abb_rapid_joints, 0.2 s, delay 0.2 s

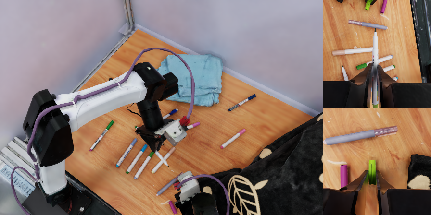R joints 48 87 30 10 -8 -10, 206 -45 19, 34 60 -72, 87 -49 0, 10. L joints -19 115 96 -86 45 83, 272 108 137, -42 -61 -67, -91 24 35, 9. Camera 148 2 772, 36 24 -90, 54 -84 -1
T_ROB_R: MoveAbsJ [48.1,87.0,30.4,9.9,-7.7,-9.5], vmax, fine, tool0;
T_ROB_R: g_MoveTo 10.5;
T_ROB_L: MoveAbsJ [-19.3,115.0,96.5,-85.9,45.1,83.2], vmax, fine, tool0;
T_ROB_L: g_MoveTo 9.3;

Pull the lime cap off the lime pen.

T_ROB_R: MoveAbsJ [48.2,87.1,30.4,10.0,-7.7,-8.8], vmax, fine, tool0;
T_ROB_R: g_MoveTo 24.0;
T_ROB_L: MoveAbsJ [-19.2,114.9,96.3,-85.6,45.7,82.9], vmax, fine, tool0;
T_ROB_L: g_MoveTo 0.0;
